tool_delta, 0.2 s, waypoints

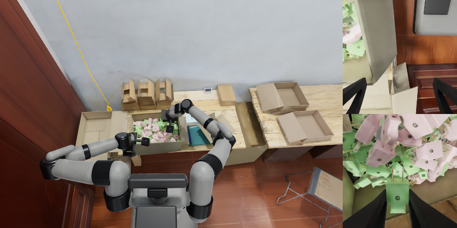R -24 1116 664, -26 95 16, -96 -26 -3, 28. L -218 1099 465, 0 100 0, 2 0 -100, 89. Camera 1239, 1 84 54, 100 -1 0

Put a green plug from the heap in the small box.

R492512464509504497477 L498499500500500500499
